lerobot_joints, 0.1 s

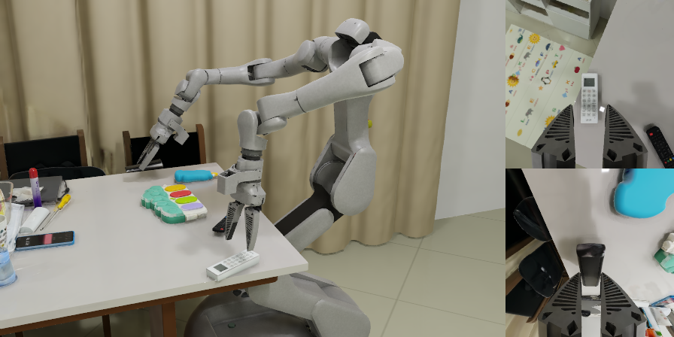R joints -59 -67 -24 -86 -100 56 14, 628 -484 61, 58 -3 -81, 5 100 0, 45. L joints -29 63 136 -108 -160 20 57, 496 303 81, 16 6 -99, 37 -93 0, 79. Camera 969 1680 827, -33 -88 -34, -94 35 0
{"right_j1.pos": -58.7, "right_j2.pos": -66.8, "right_j3.pos": -23.6, "right_j4.pos": -86.2, "right_j5.pos": -100.1, "right_j6.pos": 55.6, "right_j7.pos": 13.6, "right_grip.pos": 37, "left_j1.pos": -29.3, "left_j2.pos": 63.4, "left_j3.pos": 135.6, "left_j4.pos": -107.8, "left_j5.pos": -160.4, "left_j6.pos": 20.4, "left_j7.pos": 57.0, "left_grip.pos": 66}

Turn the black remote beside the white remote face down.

{"right_j1.pos": -59.4, "right_j2.pos": -65.8, "right_j3.pos": -24.6, "right_j4.pos": -85.0, "right_j5.pos": -101.6, "right_j6.pos": 53.9, "right_j7.pos": 12.6, "right_grip.pos": 32, "left_j1.pos": -28.6, "left_j2.pos": 60.1, "left_j3.pos": 139.3, "left_j4.pos": -105.9, "left_j5.pos": -159.6, "left_j6.pos": 18.5, "left_j7.pos": 52.7, "left_grip.pos": 67}
